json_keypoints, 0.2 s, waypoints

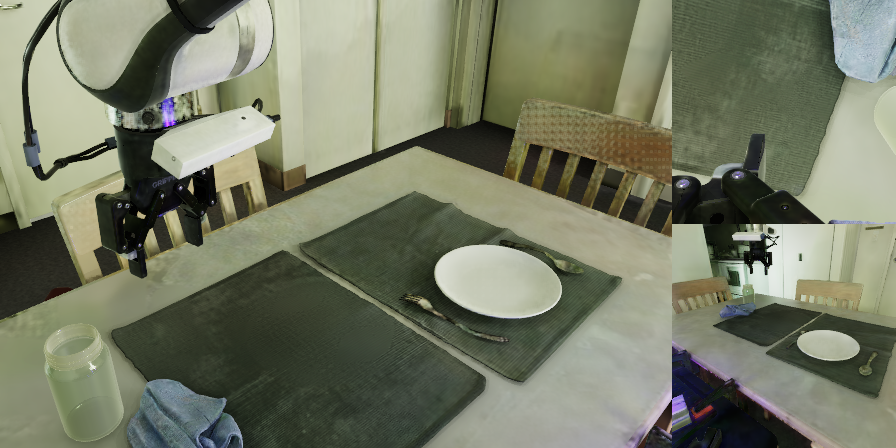R 666 210 195, 0 4 -100, -23 97 4, 81. Camera 130 456 565, 62 -60 -50, -69 -72 0
{"arm": {"points": [665.9, 204.5, 314.4, 677.2, 160.7, 192.3, 654.1, 259.1, 196.8]}}

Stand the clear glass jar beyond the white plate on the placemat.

{"arm": {"points": [679.5, 239.8, 314.8, 698.3, 197.5, 193.1, 674.7, 295.7, 197.3]}}
